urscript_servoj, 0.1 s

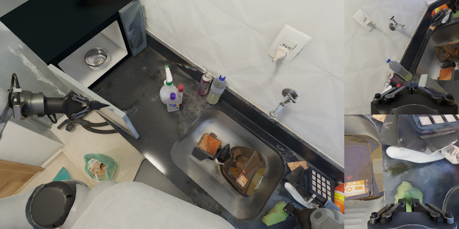R joints -73 -52 -19 126 145 -13 4, 226 -495 49, 12 -9 -99, -38 -92 4, 11. L joints 144 -35 -136 -129 -52 -8 65, 288 269 362, 51 -73 -45, -77 -14 -63, 0. Camera 123 -26 935, 34 14 -93, 37 -93 0
servoj([-1.2701, -0.9159, -0.3340, 2.1978, 2.5301, -0.2184, 0.0747]) # right
rq_move(223) # right
servoj([2.5173, -0.6037, -2.3663, -2.2535, -0.9127, -0.1373, 1.1330]) # left
rq_move(255) # left

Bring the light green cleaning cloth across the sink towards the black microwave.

servoj([-1.2385, -0.9608, -0.3390, 2.2116, 2.5428, -0.2501, 0.0572]) # right
rq_move(255) # right
